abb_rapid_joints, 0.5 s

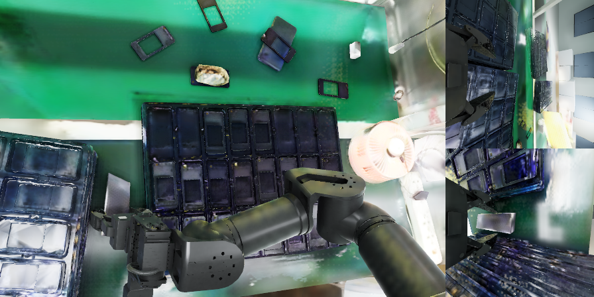R joints -39 -21 86 -109 70 19 83, 321 50 24, 31 9 -95, 35 91 20, 63. L joints -6 20 33 -116 -25 56 -77, 482 448 219, 76 -30 -58, -37 -93 -1, 92. Camera 341 80 845, 3 -37 -93, -37 -87 33
T_ROB_R: MoveAbsJ [-38.9,-21.4,86.3,-108.6,69.8,19.2,82.9], vmax, fine, tool0;
T_ROB_R: g_MoveTo 63.2;
T_ROB_L: MoveAbsJ [-5.9,19.8,32.8,-116.0,-25.3,55.5,-77.0], vmax, fine, tool0;
T_ROB_L: g_MoveTo 92.4;

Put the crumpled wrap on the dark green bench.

T_ROB_R: MoveAbsJ [-40.2,-22.5,85.0,-113.4,69.3,19.5,87.1], vmax, fine, tool0;
T_ROB_R: g_MoveTo 63.5;
